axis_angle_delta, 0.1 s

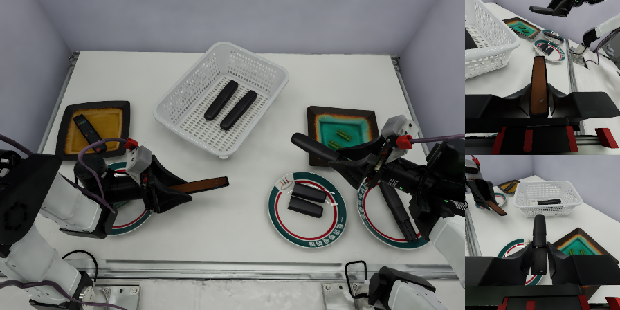R 278 -235 172, 61 78 -18, 79 -62 -1, 32. L 240 108 87, 18 -98 -6, -92 -19 33, 35. Camera 1 5 707, 47 -1 -88, -2 -100 1

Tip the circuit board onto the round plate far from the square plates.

right position: -2.3 -2.2 -1.8; rotation: 0.16 0.57 -0.81 5.3; gripper: 2.0
left position: -0.4 2.7 0.2; rotation: -0.04 0.76 0.65 10.2; gripper: 0.0
